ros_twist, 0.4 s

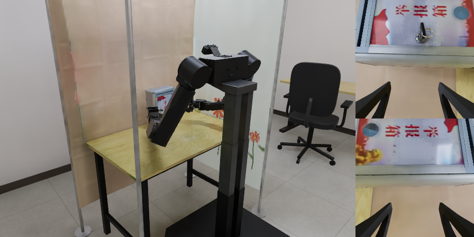R 689 -217 153, 75 66 1, 1 -2 100, 69. L 655 76 157, 87 -49 1, 0 -2 -100, 69. Base. Camera -774 1047 737, 72 -60 -34, -64 -77 0

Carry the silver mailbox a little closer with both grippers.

right_twist: {linear: {x: 0.003, y: -0.005, z: -0.003}, angular: {x: -0.03, y: 0.00, z: 0.05}}
right_gripper: {position: 0.070}
left_twist: {linear: {x: 0.006, y: 0.009, z: -0.003}, angular: {x: 0.04, y: -0.01, z: 0.02}}
left_gripper: {position: 0.070}
cmd_vel: {linear: {x: 0.000, y: 0.000}, angular: {z: 0.000}}
